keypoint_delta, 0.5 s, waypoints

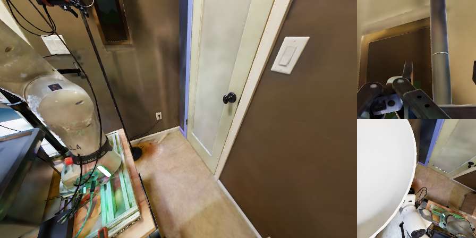R -573 -102 907, 1 62 78, -100 0 2, 58. Camera 1221, -1 59 80, 100 1 0

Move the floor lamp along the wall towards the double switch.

R500499518450500500550500498
